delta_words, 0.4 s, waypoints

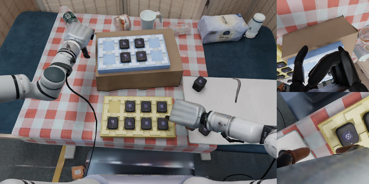R 166 655 251, -1 100 0, -87 -1 50, 47, tips -5 88 130, -13 126 157, -17 76 90, -33 82 79, -47 83 64. L -186 582 543, 41 89 21, 9 -27 96, 74, tips 30 82 134, 44 144 144, 33 86 79, 49 84 69, 60 88 52. Camera 723, 2 87 50, 100 -2 0

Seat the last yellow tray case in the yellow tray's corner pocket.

R right 113 down 34 near 3 cw 12 tipright 1 open 6t500500500i500500500 L right 0 close 1t500500500i500501500
